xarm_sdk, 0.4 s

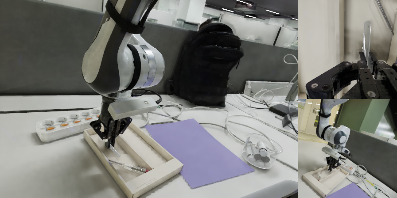R 532 155 23, 0 -1 -100, -23 97 -1, 12. Camera 69 318 382, 80 -47 -37, -44 -88 17
arm.set_servo_cartesian([532.3, 154.5, 22.6, -179.6, 0.1, -166.7])
arm.set_gripper_position(113)

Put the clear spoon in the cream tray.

arm.set_servo_cartesian([534.2, 155.8, 21.6, -180.1, 0.0, -166.5])
arm.set_gripper_position(4)
